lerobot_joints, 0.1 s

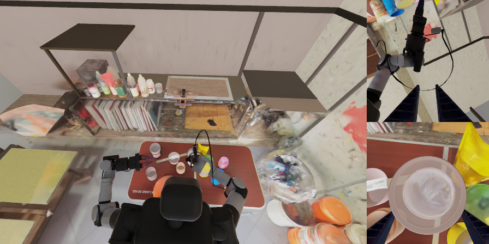R joints -52 -40 49 -100 -30 71 -36, 505 -104 192, 61 13 -78, 17 -98 -4, 96. L joints -11 45 20 -92 126 87 4, 362 212 406, 27 -95 -14, 91 21 35, 26. Camera -43 -34 1349, 63 3 -77, 5 -100 1
{"right_j1.pos": -52.1, "right_j2.pos": -40.4, "right_j3.pos": 49.1, "right_j4.pos": -100.4, "right_j5.pos": -30.5, "right_j6.pos": 70.9, "right_j7.pos": -35.7, "right_grip.pos": 93, "left_j1.pos": -11.0, "left_j2.pos": 45.2, "left_j3.pos": 20.4, "left_j4.pos": -91.9, "left_j5.pos": 125.9, "left_j6.pos": 86.6, "left_j7.pos": 4.0, "left_grip.pos": 25}

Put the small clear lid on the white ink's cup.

{"right_j1.pos": -53.2, "right_j2.pos": -38.2, "right_j3.pos": 50.4, "right_j4.pos": -98.2, "right_j5.pos": -28.5, "right_j6.pos": 72.9, "right_j7.pos": -34.5, "right_grip.pos": 87, "left_j1.pos": -11.0, "left_j2.pos": 45.2, "left_j3.pos": 20.4, "left_j4.pos": -91.9, "left_j5.pos": 125.9, "left_j6.pos": 86.6, "left_j7.pos": 4.0, "left_grip.pos": 25}
